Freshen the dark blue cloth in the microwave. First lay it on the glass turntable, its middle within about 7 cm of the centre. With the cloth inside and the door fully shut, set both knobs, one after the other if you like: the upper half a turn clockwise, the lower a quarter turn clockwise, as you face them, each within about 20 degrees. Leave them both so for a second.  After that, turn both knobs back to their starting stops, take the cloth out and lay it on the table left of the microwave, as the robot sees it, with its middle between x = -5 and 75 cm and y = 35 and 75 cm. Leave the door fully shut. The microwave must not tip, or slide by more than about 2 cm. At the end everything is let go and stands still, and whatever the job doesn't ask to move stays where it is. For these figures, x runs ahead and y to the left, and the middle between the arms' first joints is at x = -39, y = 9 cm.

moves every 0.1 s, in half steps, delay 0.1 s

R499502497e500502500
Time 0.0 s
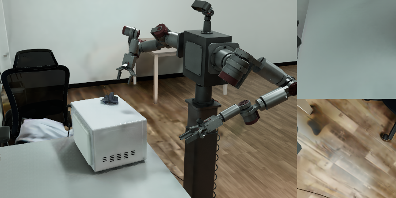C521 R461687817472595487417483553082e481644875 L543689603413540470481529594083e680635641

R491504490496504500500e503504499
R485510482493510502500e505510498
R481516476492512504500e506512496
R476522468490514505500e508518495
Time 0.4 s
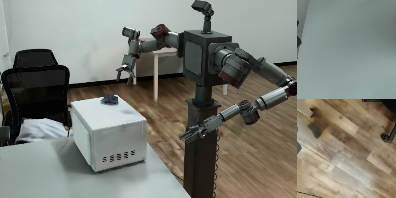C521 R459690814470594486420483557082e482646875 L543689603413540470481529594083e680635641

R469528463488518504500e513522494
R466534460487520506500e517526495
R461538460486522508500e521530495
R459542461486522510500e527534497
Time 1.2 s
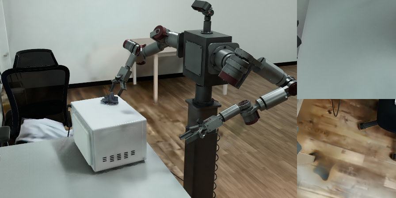C521 R442706798451584479443487581082e493659874 L543689603413540470481529594083e680635641

R468540471485516518500e551536502
R474540471484514520500e556536504
R483536470486510520500e560532505
R494530470486506520500e562530506
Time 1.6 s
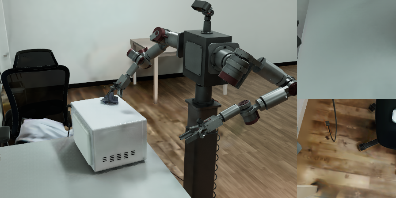C521 R437712792438575476452489587082e502665874 L543689603413540470481529594083e680635641

R503522469485502522500e566526507
R517518466486498520500e567522508
R532514461487494519500e568520506
R543508454487490519500e566516505
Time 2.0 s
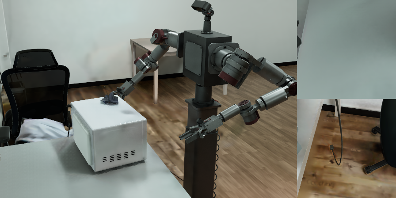C521 R439716783426559467454492588082e517671875 L543689603413540470481529594083e680635641

R552502451487488517500e566510507
R562500448488486515500e566508505
R569496447487484512500e564504507
R577494447488482510500e561500508
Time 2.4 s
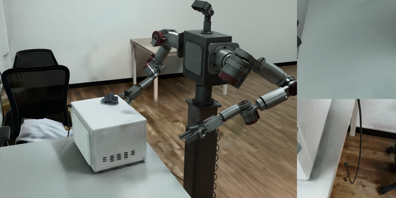C521 R452715772424546453446496584082e531673877 L543689603413540470481529594083e680635641

R579492448490480511500e556498506
R578492452490482509500e552496504
R576492456492482505500e546496502
R570492460492484504500e540494502
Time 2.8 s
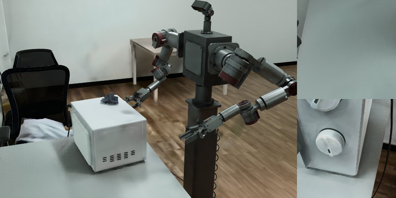C521 R467713762428538441436498577082e540672878 L543689603413540470481529594083e680635641

R561494467495486502500e533496502
R550494476497490503500e527496502
R536496483496492500500e519496501
R519500490e511498500
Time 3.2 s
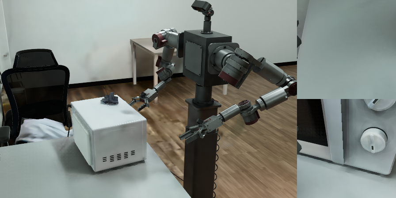C521 R481710755435533432428500569082e547671878 L543689603413540470481529594083e680635641

R505504498e504500500
hold
R495502502
R495502502
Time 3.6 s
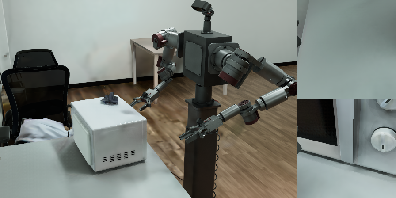C521 R481710754435533432428501569082e548671878 L543689603413540470481529594083e680635641

R495502502
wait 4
L495498502e498504499
L483492506504500506500e493516495
L466484511510498512500e486532493
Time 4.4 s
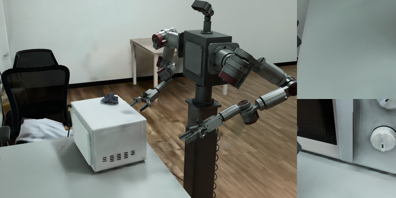C521 R481711754435533432428501569082e548671878 L541688603413538470479527594083e679638641

L449478517509500516500e477548487
L433474526515500518500e468562484
L423470535516500519500e458572482
L415470545524502522500e448576479
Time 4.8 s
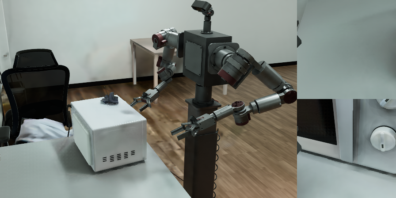C521 R481711754435533432428501569082e548671878 L529684608409531473477516596083e673648638

L408470560523506519500e436580476
L404472575522512517500e426582475
L401476594522516515500e415580475
L404476609520520510500e407574474
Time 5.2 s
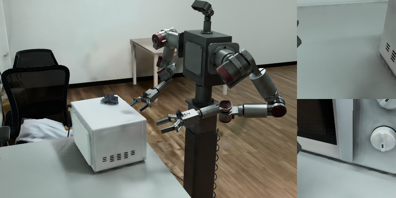C521 R481711754435533432428501569082e548671878 L509679624404523484483498599083e658664633

L407476630517528506500e399568473
L417478644511532504500e396558476
L431480652506536500500e393548478
L447482655503538499500e395538478
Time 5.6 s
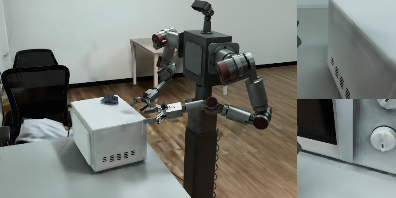C521 R481711754435533432428501569082e548671878 L494677649403522505503491600083e641675629

L462484650498538499500e401528480
L476488638492538499500e406518482
L490494626490534498500e416512486
L497498606489530500500e428506488
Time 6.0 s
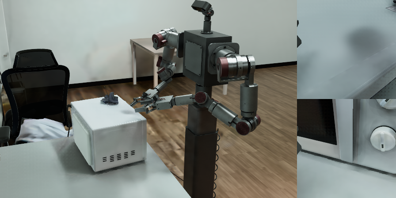C521 R481711754435533432428501569082e548671878 L488675680408525530530493595083e621681625

L501500584489526500500e442502489
L506502560492518499500e455500494
L503500533496510500500e475500497
L500500513e490500498
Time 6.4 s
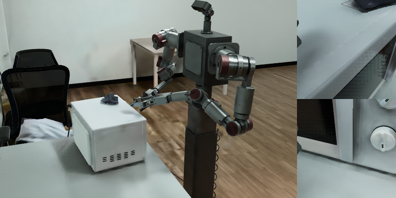C521 R481711754435533432428501569082e548671878 L489675696415528544545500589083e610681623

hold
hold
hold
hold
R493504491499506502466 L496502505495506496460
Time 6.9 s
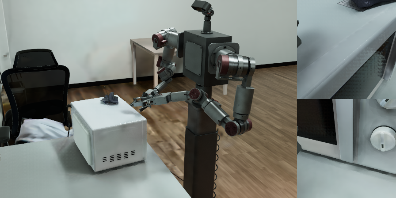C521 R481711754435533432428501569082e549672877 L489676697415528544546500589083e607681622

R488508481499512502466 L493502512493514491460
R494504483500508500476 L493498508496510494460
R494502483498508499494 L492496505496508499460
R488506481497510501500 L492502510495512496461
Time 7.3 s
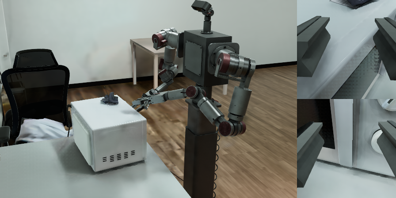C521 R479712752430533437433500574049e553674870 L487676699420534549553501585026e598679618

R486508475499512502500 L490500511494514493474
R486508475500514500500 L490498511492514493493
R491502479498510499500 L491496507495510496500
R489502479497508501500 L491496507495510496500
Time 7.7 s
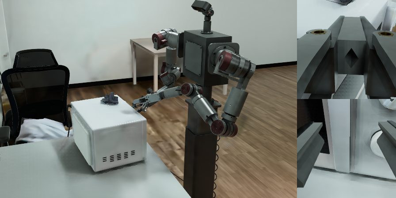C521 R476714748425532442439499579049e557677862 L486676701426539555560502580000e589676613

R484506479499510502500 L492500510494512493500
R483508477500510500500 L490498509493514495500
R483506477498508499500 L490498509493514495500
R484506479499508502500 L491498507496510494500
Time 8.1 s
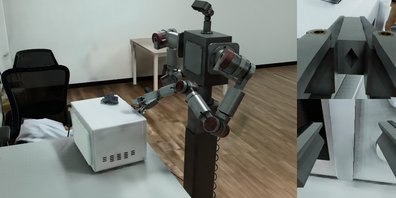C521 R473716743421532447445500583049e558679852 L485677704434545560568502573000e578670608

R482506480 L487498512494516493500
R480504480 L487500519491522490500
R480504484 L484496515491518490500
R488502491498502499460 L484492513492516493500
